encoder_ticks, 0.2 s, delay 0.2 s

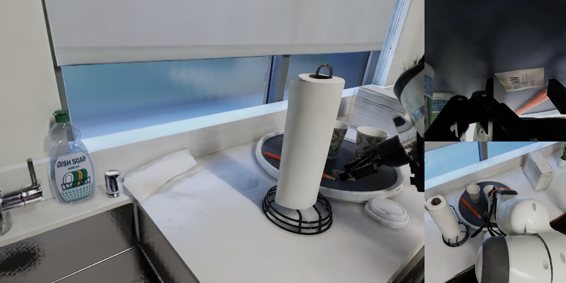R joints -42 20 30 -126 86 158 -127, 620 -91 30, 60 37 -71, -52 85 0, 62. Camera 140 548 416, 84 -36 -41, -38 -92 5
1574,2280,2389,610,3025,3850,598,62

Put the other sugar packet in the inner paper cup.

1576,2260,2386,601,2996,3842,633,38
